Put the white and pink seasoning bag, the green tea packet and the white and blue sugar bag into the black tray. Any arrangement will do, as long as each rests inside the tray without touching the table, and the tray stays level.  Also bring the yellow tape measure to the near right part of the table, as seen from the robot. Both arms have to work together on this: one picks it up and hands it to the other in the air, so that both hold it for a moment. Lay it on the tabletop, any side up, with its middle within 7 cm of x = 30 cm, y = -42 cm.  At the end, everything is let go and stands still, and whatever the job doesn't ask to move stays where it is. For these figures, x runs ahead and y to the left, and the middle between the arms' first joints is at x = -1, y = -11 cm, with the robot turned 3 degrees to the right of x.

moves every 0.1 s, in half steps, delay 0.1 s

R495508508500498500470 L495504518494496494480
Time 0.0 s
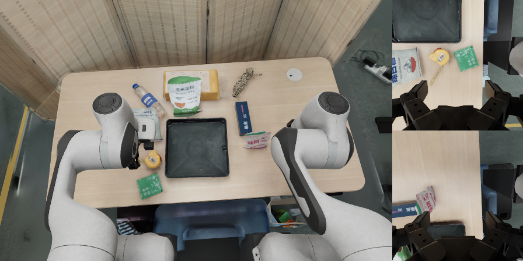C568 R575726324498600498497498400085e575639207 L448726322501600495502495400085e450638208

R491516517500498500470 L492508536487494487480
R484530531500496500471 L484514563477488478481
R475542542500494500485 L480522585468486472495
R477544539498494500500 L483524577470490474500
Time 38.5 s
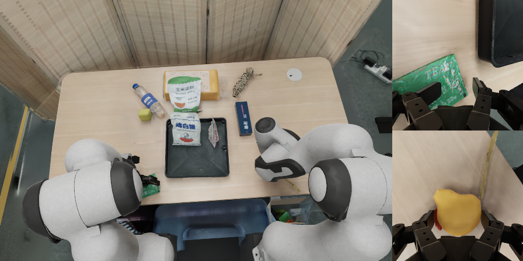C568 R581794330531594484455500411077e582639278 L449796309552585500585448498050e444636271

R491470507 L424494445
R485442513 L428492441
R481414517 L441492446496504496500
R485388521 L451492451496504496500
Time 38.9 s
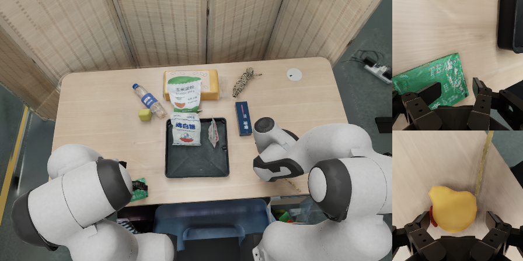C568 R580794329530594483455498411085e582639278 L438796304551586501586449498050e440636270

R491372519506498496500 L461492455496504496500
R499394514506498494500 L478492468498504496500
R502402506506498494500 L476492468
R500414498 L474492470498504496500
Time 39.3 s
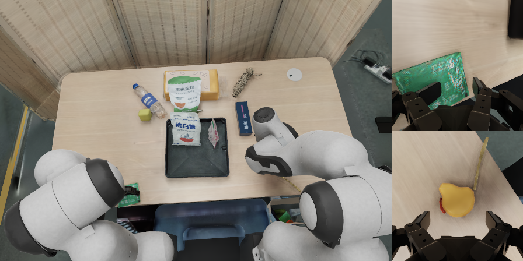C568 R577781333530594483455498411085e574634266 L429796299551586500586449499050e437636268

R496422494 L472494468498504496500
R496428494 L472494472498504496500
R496442494 L481494479498504496500
R496446494 L483494479496504496500
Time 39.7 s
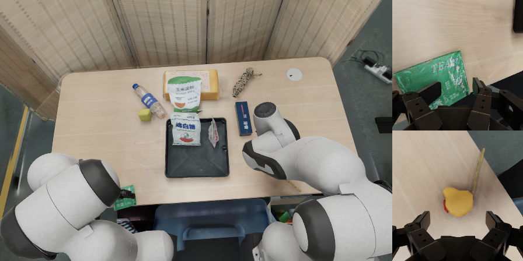C568 R577773333531594483455499411085e570632258 L425795296551586501586449498050e435636267

R496452494 L485494481496504496500
R496454494 L485496479496504496500
R494456494 L483496479496504494500
R494458496 L485496481496504494500
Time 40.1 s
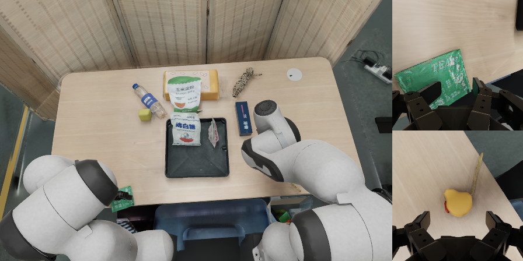C568 R577769333532593483455499411085e567632254 L422795294551586501586449498050e434636267

R494458496 L485498481496504496500
R494456496 L485498479496504496500
R494458496 L489500479494504496500
R494464498 L493500482494504496500
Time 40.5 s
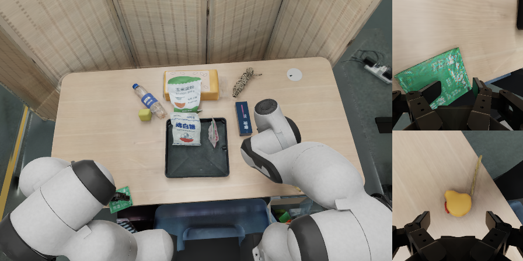C568 R577766332532593483455499411085e566631252 L420795293551586502586449499050e433636266

R492468497 L497500484494506496500
R492472497 L499502486494506496500
R492474497 L501502486494506496500
R492476497 L501502486494504496500
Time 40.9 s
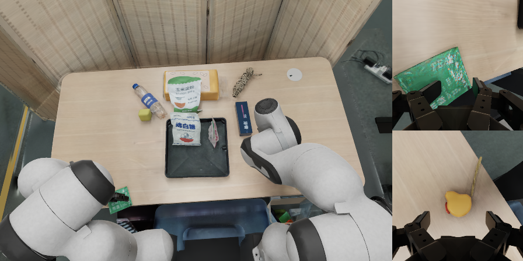C568 R578765333532593483455499410085e566631251 L419795293551586502586449499050e433636266

R494476498 L501502488496504496500
R496482498 L501502490
R498490496 L501502492
R500498494 L502502496
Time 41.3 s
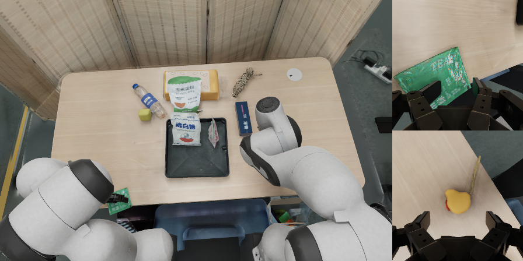C568 R576762333531594485456500410085e565631247 L419794292553585499585447497050e433636266

R502504494
R502506498
R500506502
R500504504
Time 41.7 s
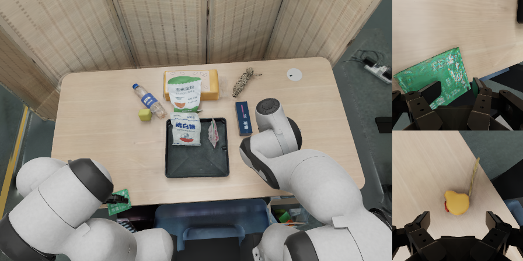C568 R577762332531594485455500411085e564631246 L419795291553585499585447497050e432636267

R498504506
R498504506
R498504506
R498504506
R498504506
R498504506
R498504506 L498472500500496500500
R498504504 L496446498500496498500
R500504504 L489438489507486484500
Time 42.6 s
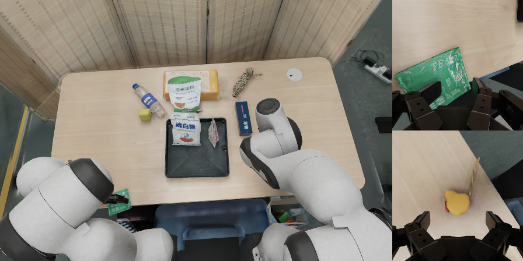C568 R577762332531594485455501410085e564631246 L419795290553585496585447497050e432636266

R500504504 L483434489516474473500
R500504502 L477446482523466463500
L470462476525466462500
L468478476525466460500
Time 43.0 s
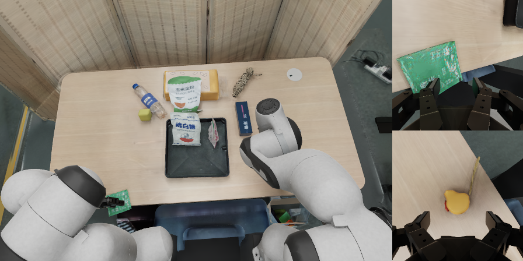C568 R576762332531594485456500410085e564631246 L417789287562579502578438504050e431635261

L465494478523466459500
L462504475521468459500
L460512475521468459500
L458514475521468459500
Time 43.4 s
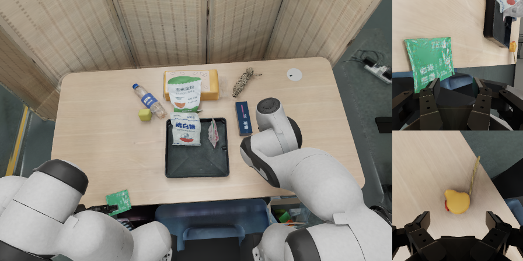C568 R577762332530594485455500411085e564631247 L414784282576560524560420510050e421640265

L456512475521466461500
L453512477521466461500
L453512481521466461500
L455518485523466461500
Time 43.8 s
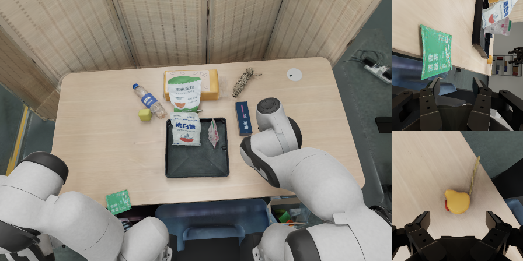C568 R577762332530594485455500411085e564631247 L409785276582540540538409513050e405652273

L457526487523466463500
L462538493522468469500
L470544500520474475500
L476544506517478481500
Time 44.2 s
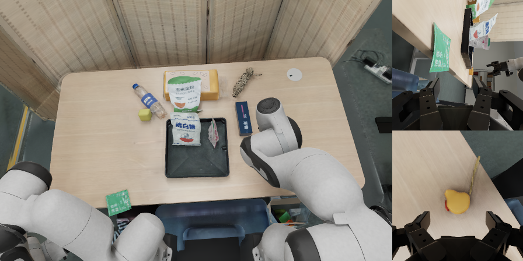C568 R577762332530594485455500411085e564631247 L406787272581520555517402511050e389666272

L477534510513484489500
L479526515510488495500
L477520514510490499500
L477516516510488501500
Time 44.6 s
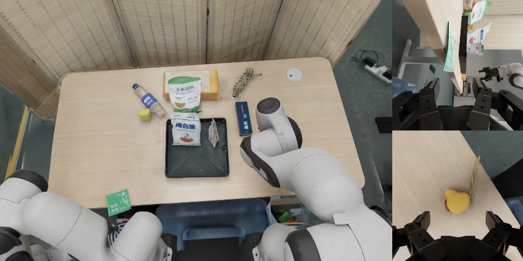C568 R577762332530594485455500411085e564631247 L406793271579510561506401508050e381678270

L477516514510488501500
L479512513510488501500
L479512511510488501500
L479514511508488501500
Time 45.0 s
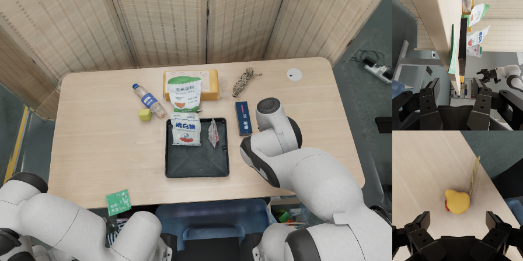C568 R577762332530594485455500411085e564631247 L405795272578507562503400507050e379681269

L479510513508490503500
L479506513508492505500
L479502513508492507500
L479500513507492509500
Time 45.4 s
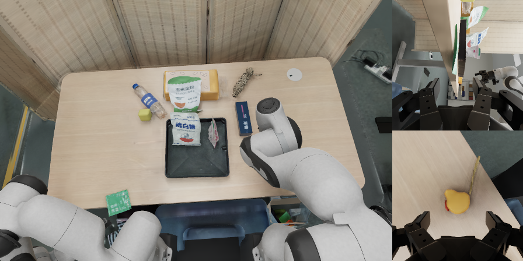C568 R576762332530594485455500411085e564631247 L405797271577505564501400506050e377684268

L479498513505492508500
L479498513505492508500
L483498509506494506500
L488496503504496504500
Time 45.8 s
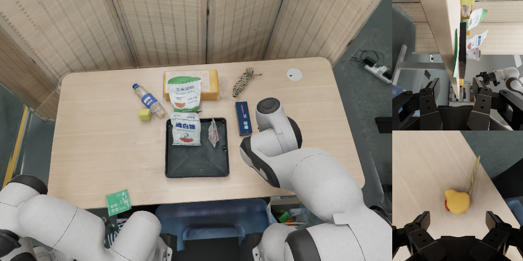C568 R576762332530594485455500411085e564631247 L404797273576505565502400505050e377684268

L494496500
hold
hold
hold
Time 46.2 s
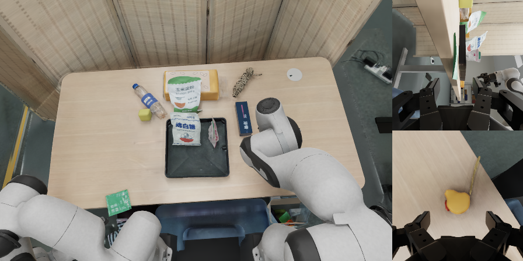C568 R577762332531594485456500410085e564631247 L403797273575505566504400503050e377684268

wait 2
L515500511
L527500522
L540502531
L550502537
L550504535
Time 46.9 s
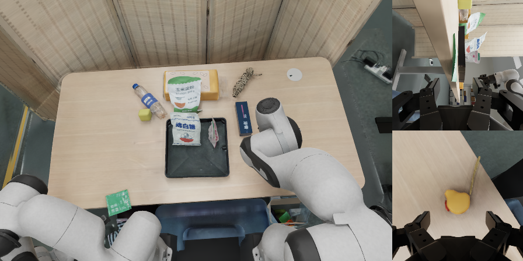C568 R577762332531594485456500410085e564631247 L404797275574504567503400502050e378684269

L544504531496504504500
L536504525496504504500
L527502520496504506500
L519500513496502506500
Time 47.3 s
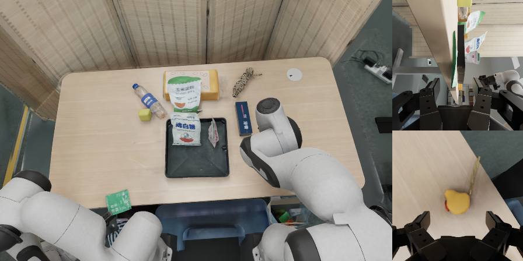C568 R577762332531594485456500410085e564631247 L410797279574502567501400502050e379685272

L513498509496502506500
L512496507498502506460
L510496505498502506460
L510496505498502506460
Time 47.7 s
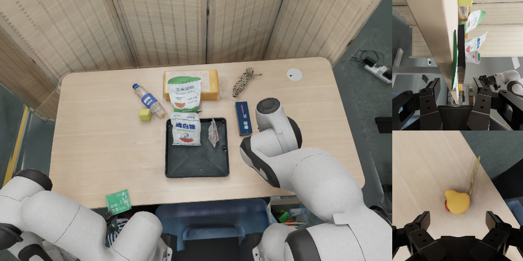C568 R577762332531594485456500410085e564631247 L411797280574503567501400502042e379684273

L510494505496502506466
L508492507498502504480
L506492506498502504491
L502474506498502502495
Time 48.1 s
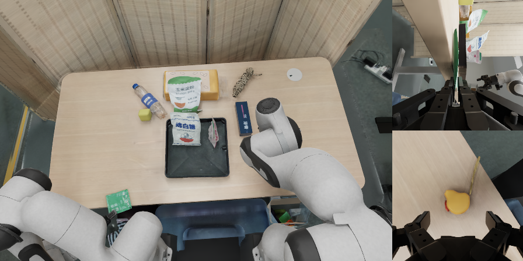C568 R577762332531594485456500410085e564631247 L411797280574504567503400503005e380682272

L502456504
L505426510
L511402515
L528388530
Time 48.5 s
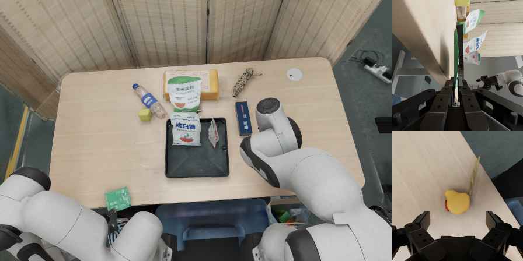C568 R577762332531594485455500410085e564631247 L412792282574505567505400502004e383676272

L543380543496504496496
L538408533496504496496
L527442518496504496496
L510474501494504496496
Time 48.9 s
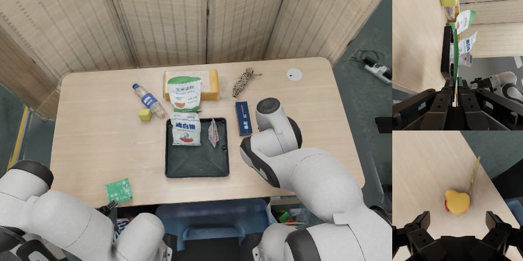C568 R577762332531594485455500410085e564631247 L417778288574505567506400501004e392663272

L501494490492502495496
L495502486492502495496
L495502486492502495496
L495500488494504496496
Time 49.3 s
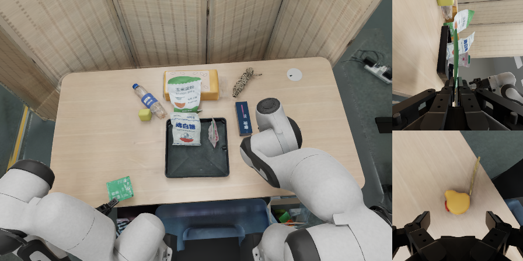C568 R577762332531594485455500410085e564631247 L418776289574505568505400502004e394659271

L499500490496504496496
L498500494
hold
L496500500
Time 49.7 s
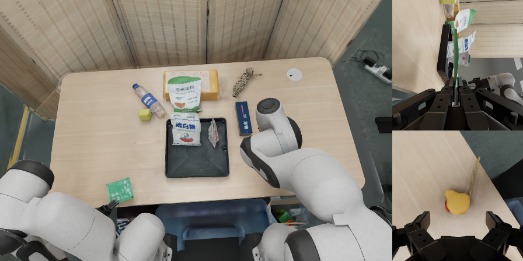C568 R577762332531594485455500411085e564631246 L418776288574506567504400504004e394659271

L496500500
hold
hold
hold
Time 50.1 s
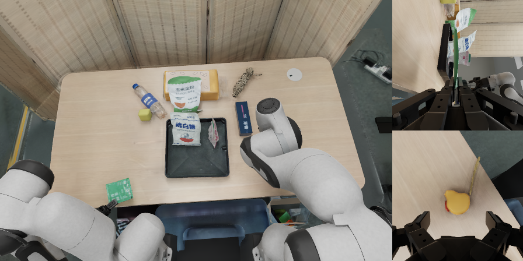C568 R577762332531594485455500411085e564631246 L417776288575506566504400504004e395659271

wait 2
L525490514500504504496
L548482525497510508496
L572474537495514512496
L587464546495516518496
L593458552493514522496
L569462545495506518496
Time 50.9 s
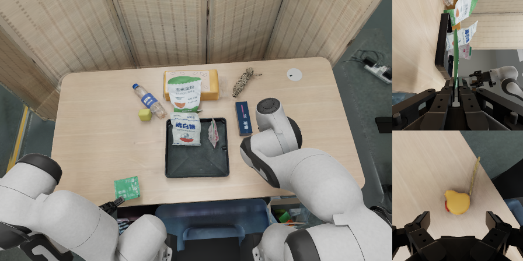C568 R577762332531594485455500411085e564631246 L424775290580507560506400505004e399657274

L569464549495504520496
L571468551495502520496
L581472554493504522496
L567476547495502518496
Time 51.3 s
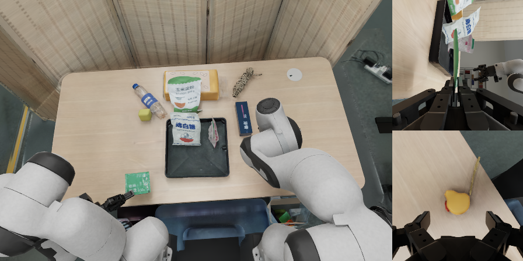C568 R577762332531594485455500411085e564631246 L435770296584515552514401507004e412645271

L573478547495504520496
L575482549495506520496
L585484554493508522496
L569486543495504518496
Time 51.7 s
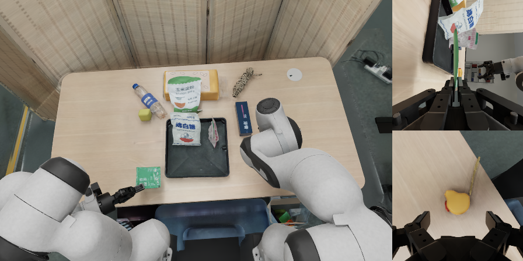C568 R577762332531594485455500411085e564631246 L446768302586522546521403509004e423639266

L571486543495506520496
L573490543495506520496
L581492548495506522496
L568492537497504518496
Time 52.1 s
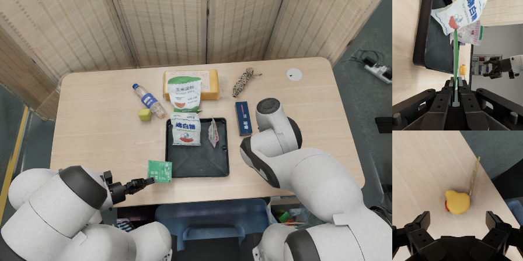C568 R577762332531594485455500410085e564631246 L456767309587530538528405510004e432635261

L570494535495506518496
L570494535495506520496
L577496541495508522496
L564494532497506518496
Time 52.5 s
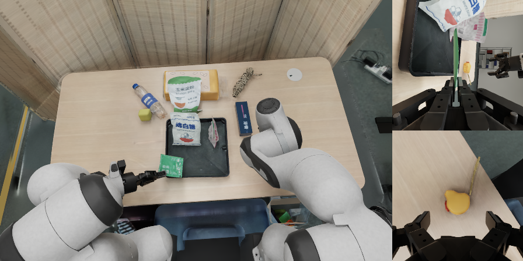C568 R577762332531594485455500410085e564631246 L467767315588537531535407510004e439633259

L566494533497506518496
L564494538497506518496
L571494547495508520496
L555494540495506518496
